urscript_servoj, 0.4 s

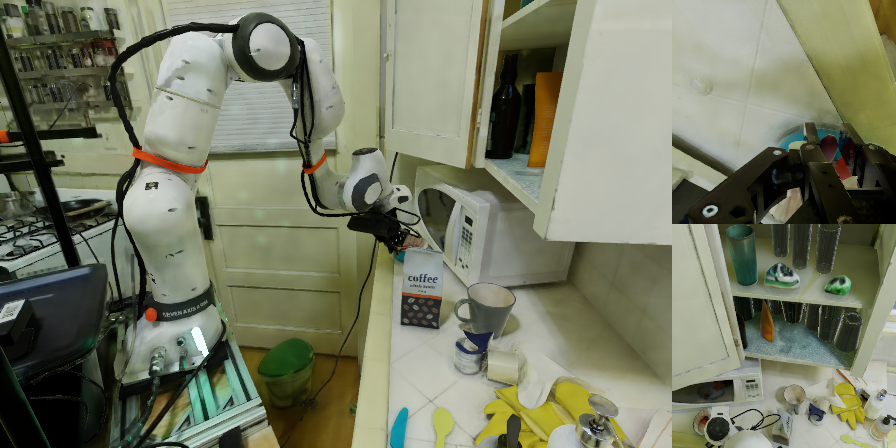R joints -7 22 8 -133 -20 177 -1, 600 48 66, 35 3 -94, -33 94 -9, 23. Camera 6 -685 529, 44 82 -37, 88 -48 -4
servoj([-0.1178, 0.3921, 0.1433, -2.3200, -0.3525, 3.0838, -0.0143])
rq_move(189)

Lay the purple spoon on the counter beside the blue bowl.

servoj([-0.0815, 0.4133, 0.1101, -2.3018, -0.3612, 3.1061, 0.0157])
rq_move(190)
